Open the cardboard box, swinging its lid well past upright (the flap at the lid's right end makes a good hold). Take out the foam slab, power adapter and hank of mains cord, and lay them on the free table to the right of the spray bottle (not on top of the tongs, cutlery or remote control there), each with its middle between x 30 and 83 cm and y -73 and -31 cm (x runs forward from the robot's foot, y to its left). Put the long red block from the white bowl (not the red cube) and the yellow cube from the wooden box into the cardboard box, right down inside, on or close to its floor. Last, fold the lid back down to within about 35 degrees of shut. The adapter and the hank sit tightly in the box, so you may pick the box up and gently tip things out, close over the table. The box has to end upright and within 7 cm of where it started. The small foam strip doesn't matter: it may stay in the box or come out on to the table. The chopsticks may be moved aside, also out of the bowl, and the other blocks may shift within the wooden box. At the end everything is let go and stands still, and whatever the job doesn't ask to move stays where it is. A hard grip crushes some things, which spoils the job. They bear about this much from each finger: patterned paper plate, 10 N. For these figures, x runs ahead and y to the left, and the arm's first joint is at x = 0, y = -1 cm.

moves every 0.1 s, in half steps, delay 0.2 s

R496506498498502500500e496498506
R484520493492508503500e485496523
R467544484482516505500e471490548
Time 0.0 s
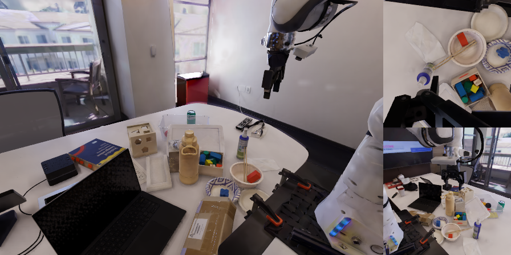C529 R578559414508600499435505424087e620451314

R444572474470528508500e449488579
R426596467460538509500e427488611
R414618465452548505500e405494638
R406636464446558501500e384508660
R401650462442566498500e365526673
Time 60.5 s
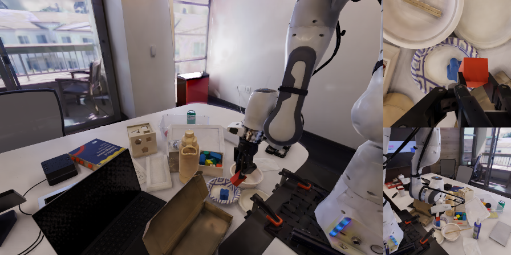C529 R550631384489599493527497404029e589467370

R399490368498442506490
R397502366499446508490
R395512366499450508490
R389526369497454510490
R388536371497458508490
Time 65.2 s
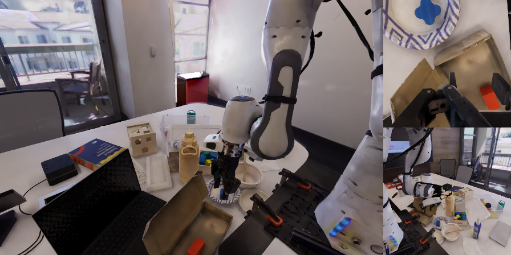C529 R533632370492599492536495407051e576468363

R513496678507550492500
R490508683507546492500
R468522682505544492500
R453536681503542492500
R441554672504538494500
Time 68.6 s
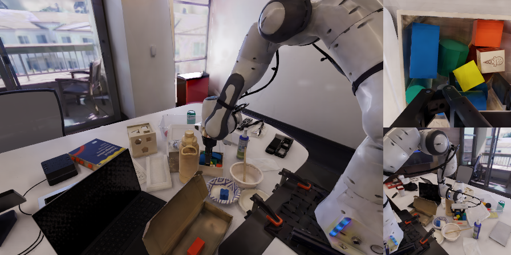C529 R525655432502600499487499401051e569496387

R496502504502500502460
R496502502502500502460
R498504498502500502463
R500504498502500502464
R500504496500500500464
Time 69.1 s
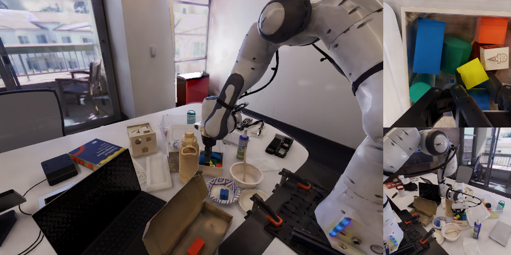C529 R525655433501600500487500401036e569496387

R502504496500500500464
R502504494
R502504494
R502504494
R502504496
R502504496
R502504496
R502504496
R502504496
R502504496
R502504496
R502504496
R502504496
R508484497
R514464499
R524440496
R532414492500498500490
R546386473500494500490
R557366450498488500490
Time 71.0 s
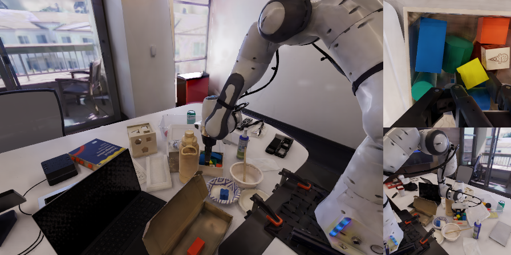C529 R525653434500600501486501401036e570495386

R564376406498472498490
R570392371496458498490
R570418339498444498490
R569438323498436498490
R564450316498430498490
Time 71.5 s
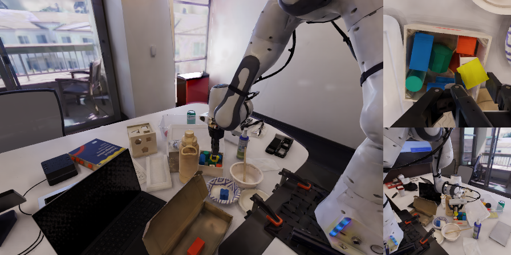C529 R532638421500600501501501400036e576479377

R556456316500428498490
R533464322502428500490
R513470327502430500490
R482482337502434500490
R458492346504438500490
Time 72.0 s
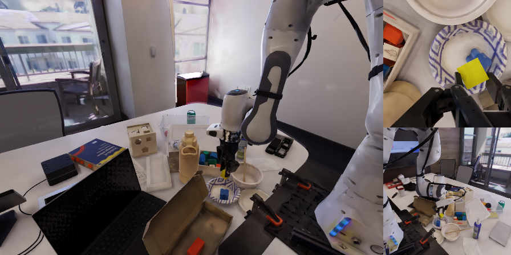C529 R539635386500600499544499410036e574470365

R435504360504442500490e418500403
R421514369504446500490
R423542387504456498490
R428570406502462498490
R444592439502474498490
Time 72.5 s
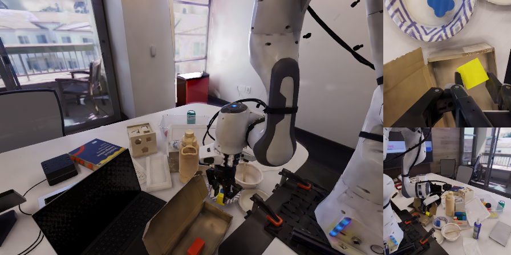C529 R529637359500600499572500430036e560471351

R458606465502484500490
R471604488502490500490
R478594497502494500490
R482564505502496500517
R483536509502500500517
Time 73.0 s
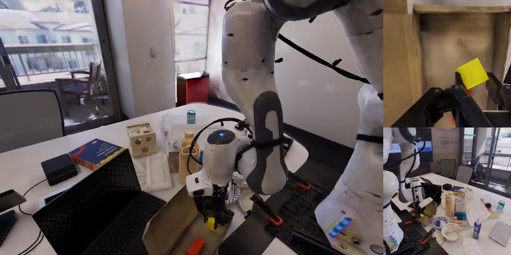C529 R521653345501600500582499443036e543484340

R485512511502500500517
R485498511502502502510
R489494509
R490494507
R494494504
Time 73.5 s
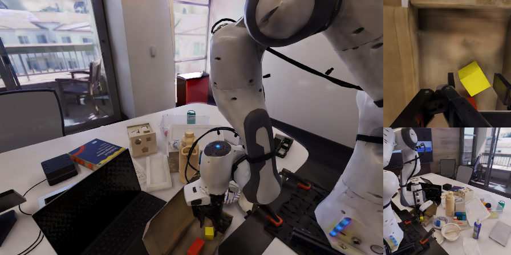C529 R520658345501600500582499443053e538491339

R496494502
R498494500
R498494500
R500494500
R500496500
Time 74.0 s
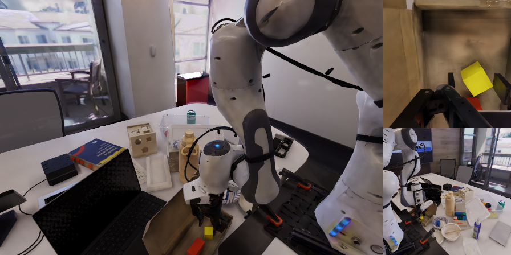C529 R519658346500600500581500442053e538491339

R502496500
R504498500
R504498500
R506498500
R506498500
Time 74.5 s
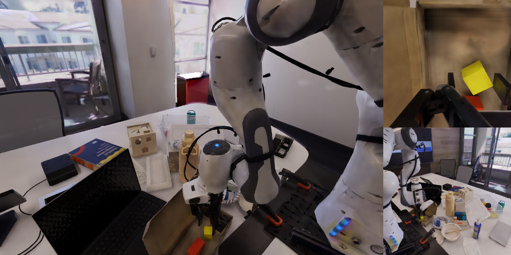C529 R518657346499600500582501443053e538490339

R506498500
R506498500
R504500500
hold
hold
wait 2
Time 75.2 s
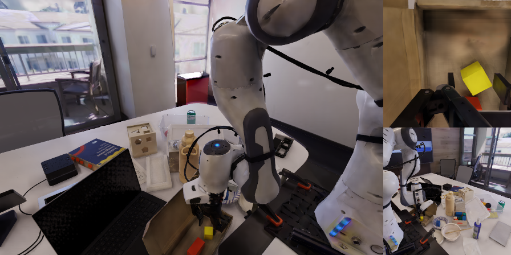C529 R519657346500600501582500443053e538490339

R496472494500500500490
R493444488500500500490
R480398475500500500460
R472360464500500500468
R470350472498502496461
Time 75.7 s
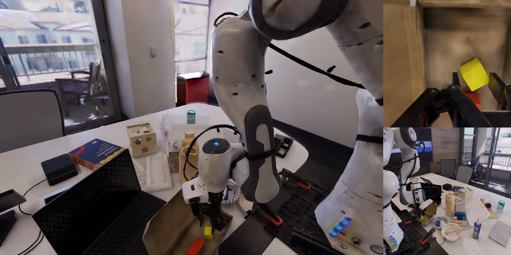C529 R518653344501600501582500443039e543484340

R475352488496502494472
R479364511494502492482
R480376527491502491492
R457388545485502483500
R431394556481500477500
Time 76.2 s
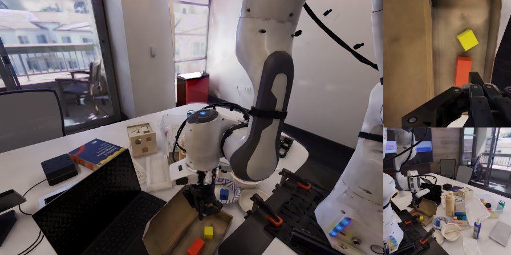C529 R512630340506600498582494443000e561467344

R396426567478500475500
R370460572476500475500
R360496571477502477500
R358526569473504478500
R378570560475506478500
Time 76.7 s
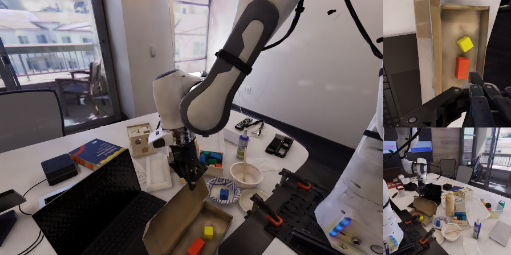C529 R503611351523597490580476445000e570463348

R393604555477506479500
R426634535483506483500
R451648519487504487500
R482630503493502490500
R504604496500500494500
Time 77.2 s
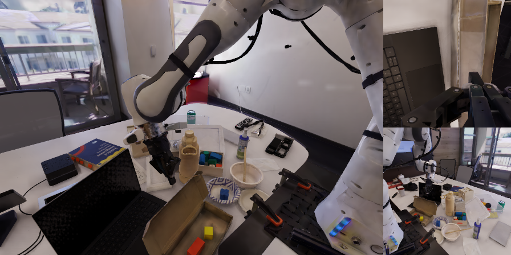C529 R487620358536590475574457449000e556480361

R521560491
R529526488506500502500
R545514481510502505500
R560510470510502507500
R574518461511504509500
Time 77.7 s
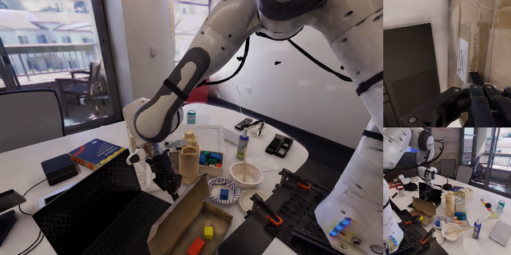C529 R493630353540587472573451452000e552488364

R581526457511506509500e525454476
R582546459510506507500e513474483
R576562461508506507500
R560580472508508505500
R545592481508506505500
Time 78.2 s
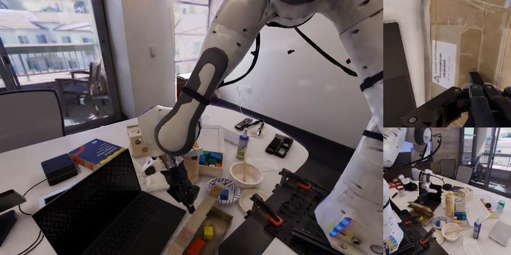C529 R508634342539588473574452452000e554483362

R523592490508506505500
R510592495508504505500
R496572502508504505500
R488554507506504506500
R483518511506504506500
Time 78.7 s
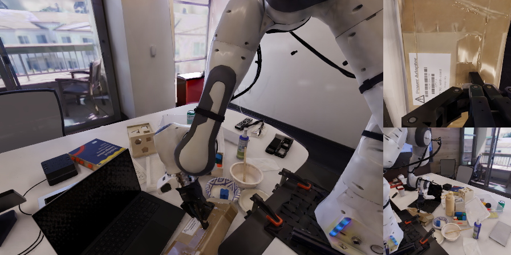C529 R517644338539588473573453451000e552485362

R479490513508504505500
R471448522508504505525
R468410528506504506525
R468376536506504504540
R471358542506506504540
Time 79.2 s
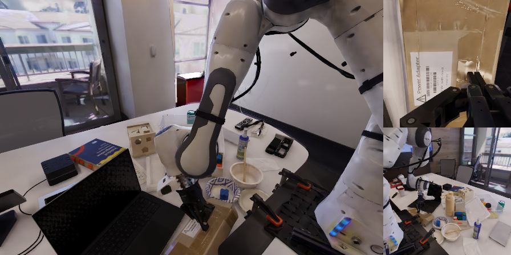C529 R515642339538589474574454451013e554483361

R477370542504504504540
R482390537504502504540
R490434527502502504537
R493470516502502504528
R495496508500504504518
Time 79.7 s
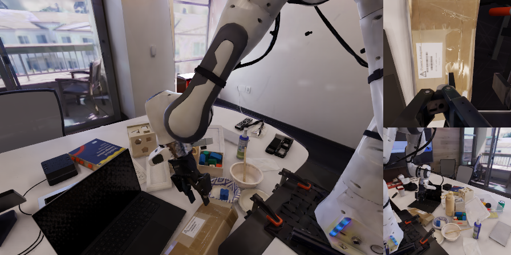C529 R511619344538589475574455450057e563471356

R494508504500504502509
R492508505
R488508507
R486508507
R486508505
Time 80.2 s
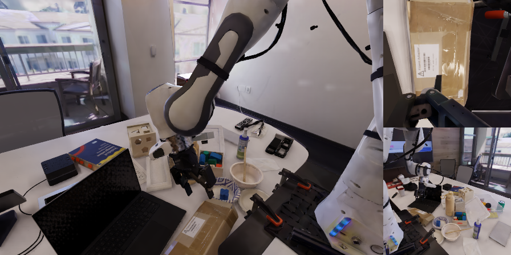C529 R511616345538589476574455450080e566468354

R486508503
R486508501
R488506499
R492506499
R494504498
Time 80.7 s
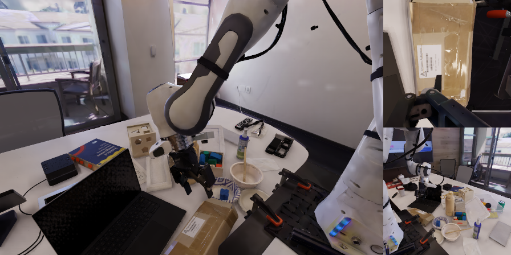C529 R511617346537590476574456449080e566468355

hold
hold
hold
hold
hold
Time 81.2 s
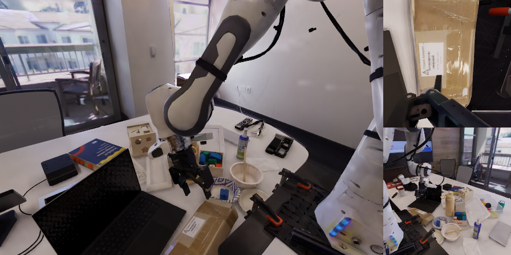C529 R510618345536590475573456449080e565469355

hold
hold
hold
hold
hold
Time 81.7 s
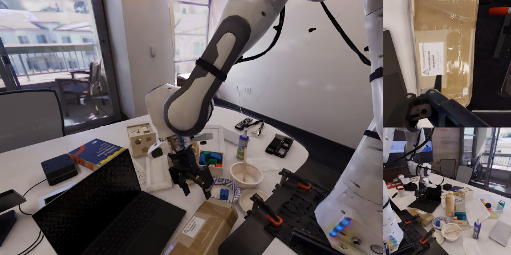C529 R509618345536590475573456448080e565469355

hold
hold
hold
hold
hold
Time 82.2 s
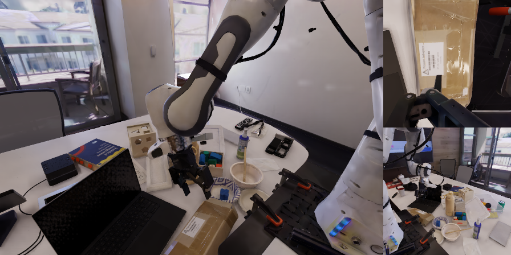C529 R509618345536590475573456448080e565469355

hold
hold
hold
hold
hold
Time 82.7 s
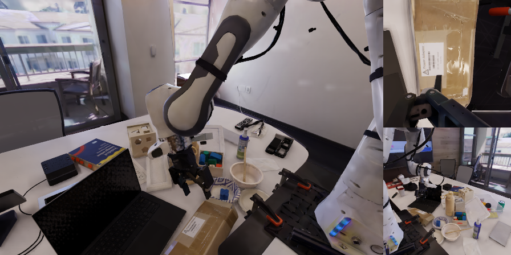C529 R509618345536590475573456448080e565469355

done
